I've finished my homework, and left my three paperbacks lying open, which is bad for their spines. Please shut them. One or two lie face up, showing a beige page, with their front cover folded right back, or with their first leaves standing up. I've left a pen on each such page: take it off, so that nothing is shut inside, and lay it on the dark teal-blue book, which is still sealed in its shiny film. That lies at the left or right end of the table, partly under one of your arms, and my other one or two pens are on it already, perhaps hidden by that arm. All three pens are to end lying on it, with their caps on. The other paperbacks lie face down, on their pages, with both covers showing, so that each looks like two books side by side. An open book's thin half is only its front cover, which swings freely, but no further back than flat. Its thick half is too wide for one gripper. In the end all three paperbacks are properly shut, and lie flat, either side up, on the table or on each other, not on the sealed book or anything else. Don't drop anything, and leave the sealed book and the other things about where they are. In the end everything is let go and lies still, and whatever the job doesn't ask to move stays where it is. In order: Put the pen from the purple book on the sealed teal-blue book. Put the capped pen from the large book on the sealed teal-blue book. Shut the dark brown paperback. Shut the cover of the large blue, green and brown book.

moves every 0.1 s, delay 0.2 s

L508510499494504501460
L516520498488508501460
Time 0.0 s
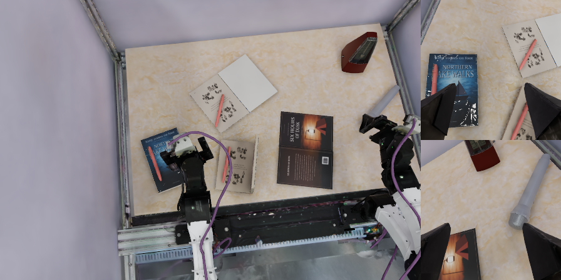C574 R649795354518528594590533473090 L484780329475540588593485533089

L531539496476514502460
L542553494466520503484
L548559491461523505489
L547558489460524506500
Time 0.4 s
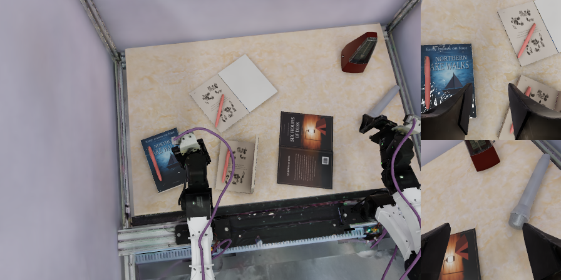C574 R649795354518528594590533473090 L492791329486556582597489524038

L546554488462523506500
L545551488463523505500
L540541490468521503500
L536533491473519501500
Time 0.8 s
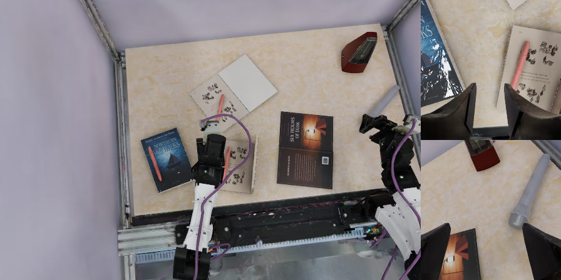C574 R649795354518528594590533473090 L507812326498587550600502502036

L526520493481514500500
L520511495487511499500
L512501497493507499500
L507496499497505499500
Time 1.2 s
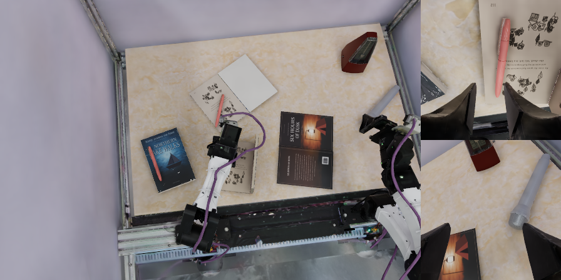C574 R649795354518528594590533473090 L516824325502596526599502486036

L504494499499503499500
L503493499499503499500
L503493499
L503493499
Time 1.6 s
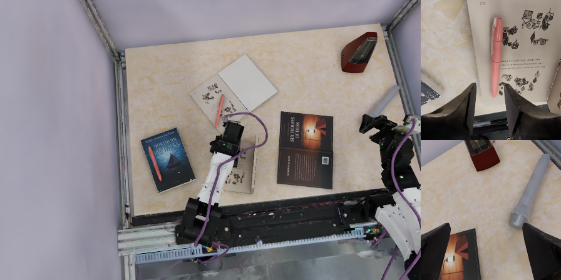C574 R649795354518528594590533473090 L517824325502597524599501485036

L503494500
L502497499
L501499498
hold
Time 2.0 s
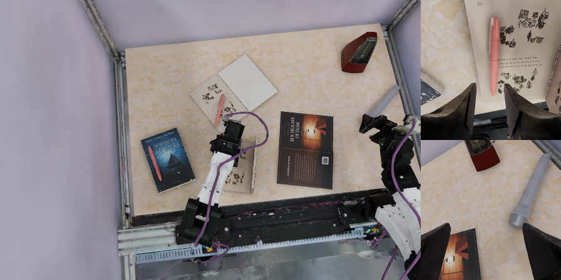C574 R649795354518528594590533473090 L518823325504597524598500483036

hold
hold
hold
L502511502
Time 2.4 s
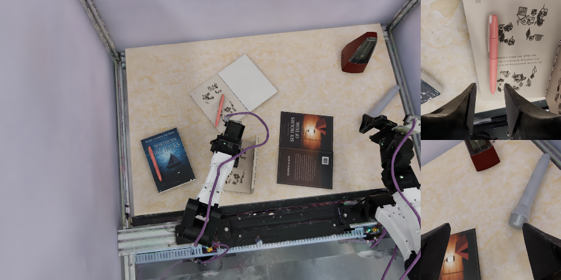C574 R649795354518528594590533473090 L518823324504597523598500482036

L504522503501502500500
L505531503
L504538502
L502534502
L501528505
L501520505
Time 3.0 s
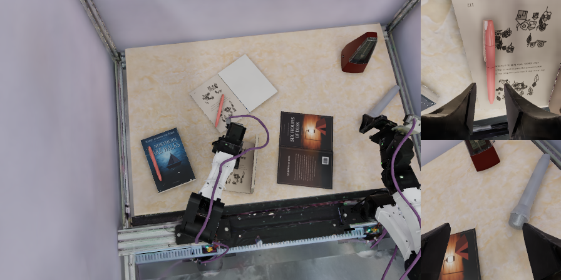C574 R649795354518528594590533473090 L519831324504598521598501480036

L501516504
L500512501
L499510500
L499509498
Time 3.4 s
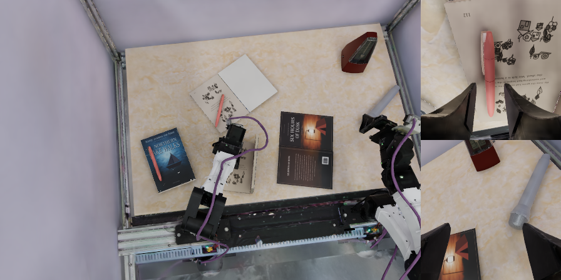C574 R649795354518528594590533473090 L519834326505597524598500480036

L498509497
L498509497
L498509496
L498507497
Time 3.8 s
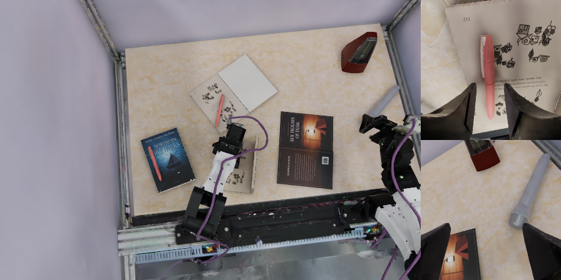C574 R649795354518528594590533473090 L520834326505597524598500480036

L499504499
L499504499
L499503499
L499503500
L499503500
L499503499
L499503499
L499504499
L499504499
L499504499
L499503500500500501464
L499504500500500501464
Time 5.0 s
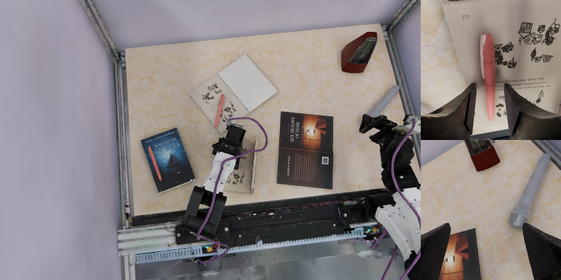C574 R649795354518528594590533473090 L519836325505597524598500480036

L498504499500500501477
L497503499499500501489
L497503499499500501489
L497503499499500501489
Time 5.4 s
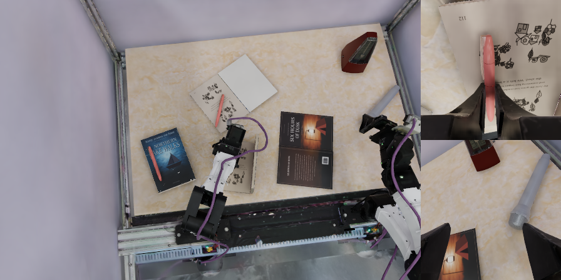C574 R649795354518528594590533473090 L520836325506597524598499479011

L497503499
L497503499
L498503499
L498503499
L498503498
L498503499
L498503498
L498503498
L498503498
L498503499
L498503498
L498503498
L498503498
L498496498
L498489499
L493472499
L488456499
L470444501500498501490
L454436505503497500490
L437450502502497499490
L429467497
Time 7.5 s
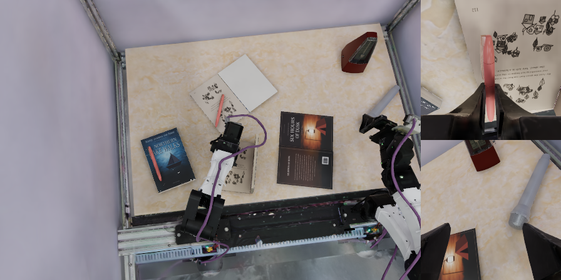C574 R649795354518528594590533473090 L513826327503597523598501482011

L429481495499502499490
L430485496499504498490
L434491501501505498490
L435497506502505498490
